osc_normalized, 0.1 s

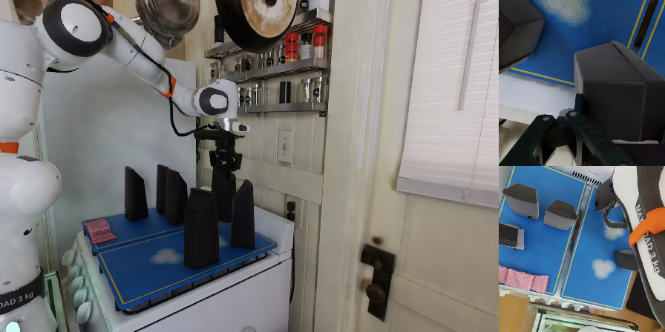R 606 130 235, 0 0 -100, -25 97 0, 59. Camera 72 -646 444, 63 75 -17, 77 -64 3

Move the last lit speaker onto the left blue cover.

[0.001, 0.001, 0.002, 0.000, 0.000, 0.000, 0.57]
